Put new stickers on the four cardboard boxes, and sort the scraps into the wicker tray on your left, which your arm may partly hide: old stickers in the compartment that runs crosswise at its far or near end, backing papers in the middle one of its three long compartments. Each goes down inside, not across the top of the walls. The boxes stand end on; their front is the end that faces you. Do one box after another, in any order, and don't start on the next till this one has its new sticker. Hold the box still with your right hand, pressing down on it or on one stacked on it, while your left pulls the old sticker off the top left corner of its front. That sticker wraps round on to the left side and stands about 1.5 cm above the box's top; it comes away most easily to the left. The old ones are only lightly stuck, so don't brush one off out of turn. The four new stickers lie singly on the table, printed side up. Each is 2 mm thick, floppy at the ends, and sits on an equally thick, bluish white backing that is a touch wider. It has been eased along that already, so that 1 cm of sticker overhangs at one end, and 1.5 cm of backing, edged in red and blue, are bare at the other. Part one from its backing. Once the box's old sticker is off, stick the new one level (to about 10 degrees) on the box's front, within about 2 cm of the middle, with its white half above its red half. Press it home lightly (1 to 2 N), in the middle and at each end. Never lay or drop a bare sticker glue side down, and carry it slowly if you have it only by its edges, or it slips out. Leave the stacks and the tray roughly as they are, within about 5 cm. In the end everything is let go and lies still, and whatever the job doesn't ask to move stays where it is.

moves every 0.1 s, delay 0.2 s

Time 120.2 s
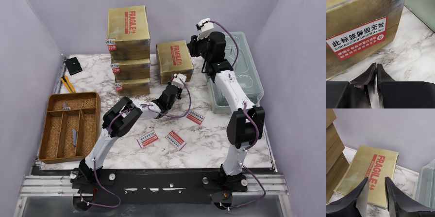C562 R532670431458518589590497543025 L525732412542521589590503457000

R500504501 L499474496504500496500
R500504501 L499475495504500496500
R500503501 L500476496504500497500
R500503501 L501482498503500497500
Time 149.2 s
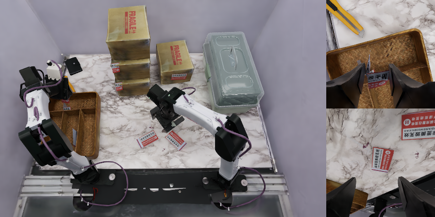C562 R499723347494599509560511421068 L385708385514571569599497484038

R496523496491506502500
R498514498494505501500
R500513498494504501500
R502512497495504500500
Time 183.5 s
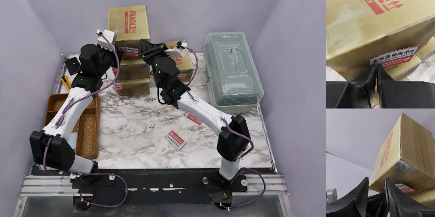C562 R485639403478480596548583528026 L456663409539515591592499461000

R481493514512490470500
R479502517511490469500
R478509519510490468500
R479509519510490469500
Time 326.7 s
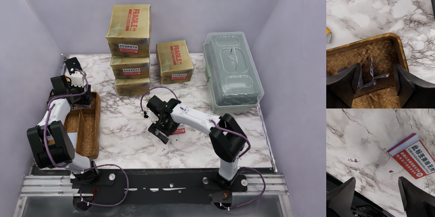C562 R506734337485599498553510584070 L402723386512571569599498484054

R507496487495523500500
R510495484494527500500
R513494481494529499500
R513491482494530500500
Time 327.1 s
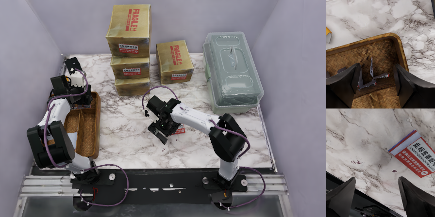C562 R506734336485599497565512575070 L402723386512571569599498484054

R513490485494531500500
R515492485494532500500
R516494486493532499500
R517495485493532499500
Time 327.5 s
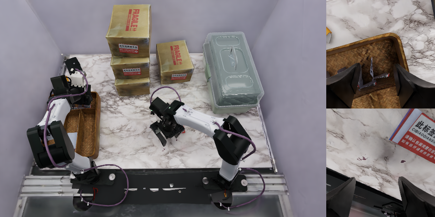C562 R508733333485599498582514555070 L402723386512571569599498484054

R515494487493532499500
R516495487493532499500
R516495488493532499500
R517496488493531499500
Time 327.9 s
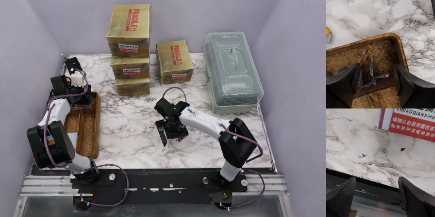C562 R511732331485599498595515529070 L402723386512571569599498484054

R517496490493531499500
R516497490493531499500
R517497492492532499500
R517498492492532499500
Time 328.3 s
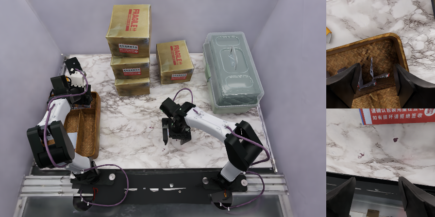C562 R514731330485599499599515501070 L402723386512571569599498484054

R517499493492531499500
R517499493492531499500
R517500494492531499500
R517500496492531499500
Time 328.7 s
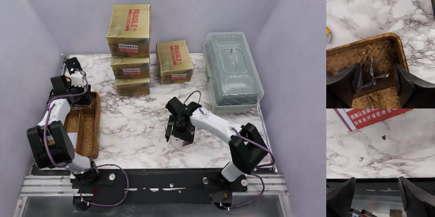C562 R518731331485599499595514472070 L402723386512571569599498484054

R517501497492531499500
R517502498492531500500
R517503500492531500500
R517503502493531500500
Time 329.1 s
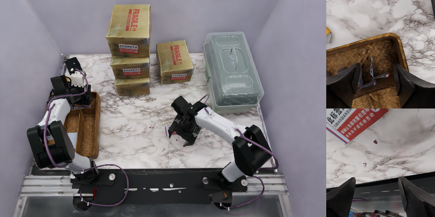C562 R521731333486599499583512446070 L402723386512571569599498484054

R516503506493531500500
R515504507494530500500
R515505510494530500500
R516507512494530501500
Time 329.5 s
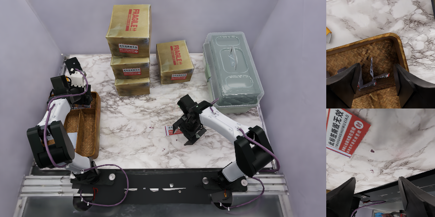C562 R525732337486599499565509424070 L402723386512571569599498484054

R516509516494531501500
R517511518493531501500
R512511510493522500500
R510511509493519500500
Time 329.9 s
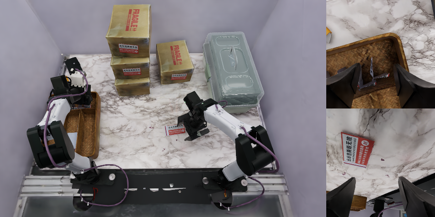C562 R529732344485599502540508409070 L402723386512571569599498484054

R508509509494516500500
R509507511495516501500
R508505513496514501500
R506502510497511501500
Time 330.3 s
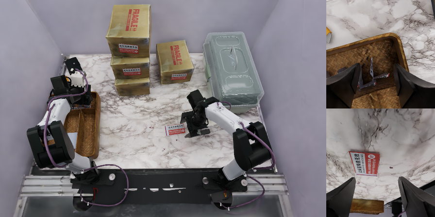C562 R532736348487599500525503403070 L402723386512571569599498484054

R504501508498509501500
R504501506498508501500
R505502505497508501500
R505502506497508501500
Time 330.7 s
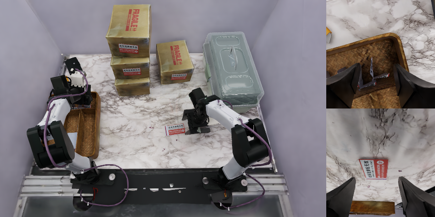C562 R533736351486599501517503402070 L402723386512571569599498484054

R505503506497508501500
R504502503497506501500
R503501501497505501500
R502500499498503501500
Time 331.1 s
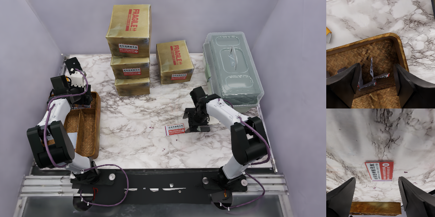C562 R534737354486599501511503401070 L402723386512571569599498484054

R502500498498503501500
R502500497498502501500
R503500496497502501500
R502500496497502501500
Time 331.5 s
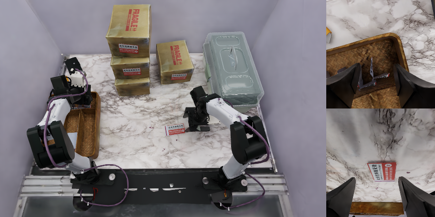C562 R534737354486599501510503401070 L402723386512571569599498484054

R502500496
R501500497
R501501496
R501501497
